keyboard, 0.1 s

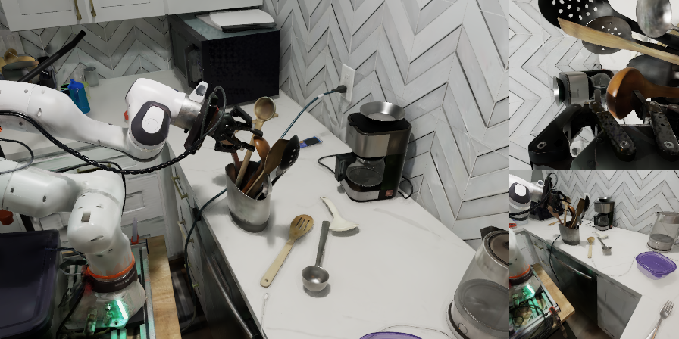R -5 566 992, 89 46 1, -46 89 -4, 41. Camera 835, -1 55 83, 100 1 0

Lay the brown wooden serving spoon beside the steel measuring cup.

-
